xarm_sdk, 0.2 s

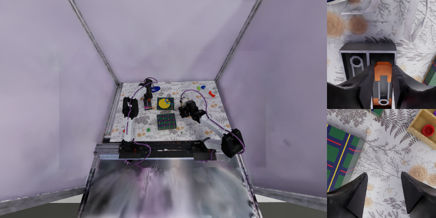R 282 -144 115, 61 36 -71, 50 -87 0, 50. L 490 181 48, 38 7 -92, 19 -98 0, 24. Camera -169 10 958, 50 2 -86, 0 -100 -2
right.set_servo_cartesian([281.5, -144.1, 115.1, -179.6, -45.1, 29.6])
right.set_gripper_position(504)
left.set_servo_cartesian([490.2, 180.5, 47.8, 179.8, -22.6, 10.8])
left.set_gripper_position(243)

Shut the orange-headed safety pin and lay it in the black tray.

right.set_gripper_position(503)
left.set_servo_cartesian([490.0, 181.4, 48.5, 179.9, -22.6, 10.9])
left.set_gripper_position(374)
